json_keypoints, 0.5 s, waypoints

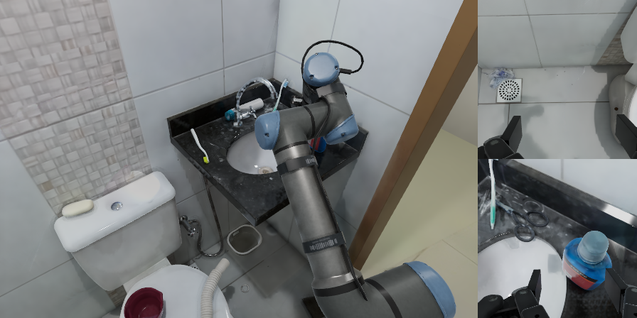R 392 -659 157, 37 -50 -78, -81 -58 -1, 62. L 371 363 -70, 47 1 -88, 2 -100 0, 87. Camera -118 1 701, 60 -43 -68, -58 -81 1
{"right": {"points": [347.7, -599.0, 250.8, 425.2, -635.5, 157.2, 358.2, -683.4, 156.6]}, "left": {"points": [314.4, 362.0, 35.3, 372.3, 309.7, -70.5, 370.5, 417.1, -70.0]}}

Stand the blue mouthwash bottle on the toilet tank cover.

{"right": {"points": [332.0, -624.0, 267.5, 407.1, -664.2, 174.8, 345.1, -708.5, 175.1]}, "left": {"points": [314.5, 362.0, 35.4, 372.3, 309.6, -70.5, 370.5, 417.2, -70.0]}}
